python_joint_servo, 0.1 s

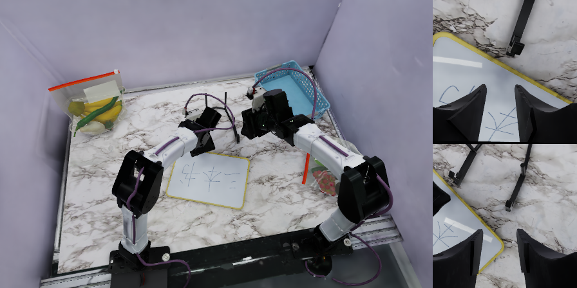R joints 23 95 72 -19 -12 2, 396 -96 150, 58 48 -66, 50 -85 -18, 45. L joints -35 115 86 -41 -17 -48, 373 79 50, 43 6 -90, 27 -96 6, 40. Camera -105 48 971, 48 -3 -88, -8 -100 -1
right.servo_j([0.397, 1.665, 1.258, -0.331, -0.215, 0.041])
right.gripper.move(0.045)
left.servo_j([-0.610, 2.013, 1.504, -0.720, -0.304, -0.844])
left.gripper.move(0.040)

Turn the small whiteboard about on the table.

right.servo_j([0.449, 1.787, 1.416, -0.468, -0.272, -0.073])
right.gripper.move(0.044)
left.servo_j([-0.646, 1.879, 1.377, -0.766, -0.338, -1.078])
